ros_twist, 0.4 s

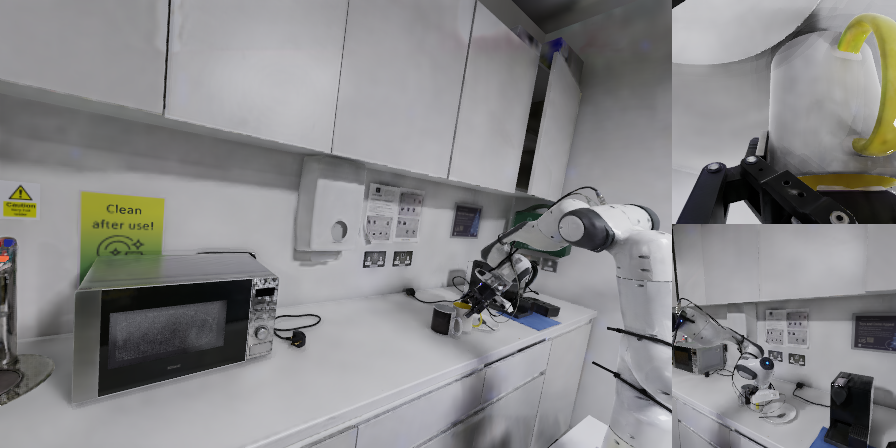R 560 -103 73, 34 54 -77, -84 54 0, 84. Camera -119 965 501, 86 -50 -10, -49 -86 12

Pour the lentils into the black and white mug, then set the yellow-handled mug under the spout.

twist: {linear: {x: 0.065, y: -0.004, z: 0.034}, angular: {x: -0.66, y: 0.02, z: -0.01}}
gripper: {position: 0.044}
